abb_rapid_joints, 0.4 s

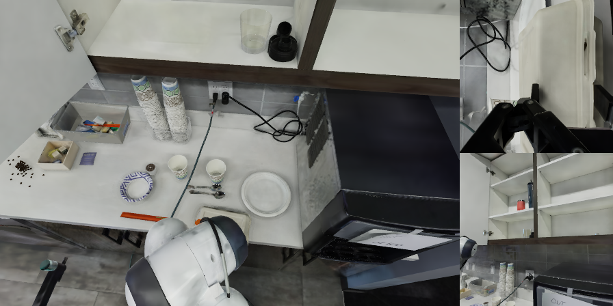R joints 22 32 24 -156 -110 94 83, 379 110 58, 85 -42 -31, -33 3 -94, 60. Camera 138 42 1080, 54 6 -84, 12 -99 0
MoveAbsJ [22.1,32.1,24.3,-155.6,-109.9,94.1,83.3], vmax, fine, tool0;
g_MoveTo 60.1;

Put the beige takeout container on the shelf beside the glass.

MoveAbsJ [20.6,23.8,26.4,-158.3,-107.2,98.0,79.4], vmax, fine, tool0;
g_MoveTo 20.4;
